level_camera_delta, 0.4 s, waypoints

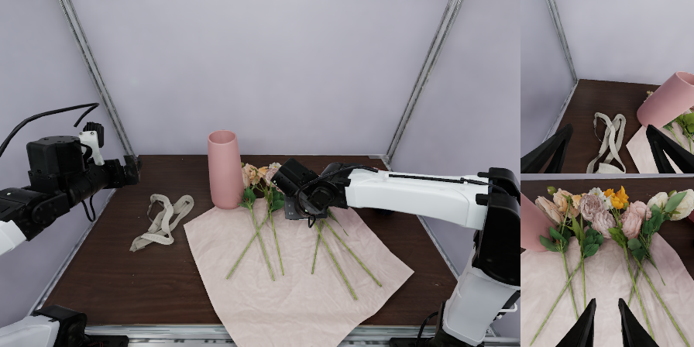R 113 514 461, -1 80 59, 100 0 2, 31. L -351 379 489, 2 34 94, 100 -9 1, 94. Camera 667, 0 64 77, 100 -1 0

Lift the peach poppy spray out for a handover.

R467536490478493498499
